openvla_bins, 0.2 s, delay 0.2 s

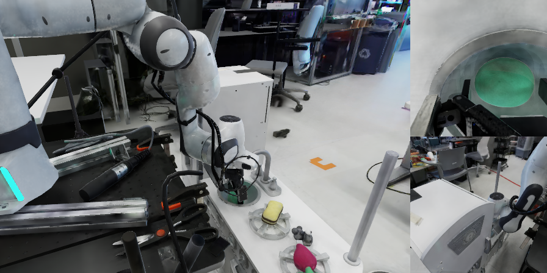R 117 234 1039, 10 85 51, -35 -45 82, 81. Camera 667, 0 -89 -46

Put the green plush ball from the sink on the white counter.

128 130 129 128 128 128 238
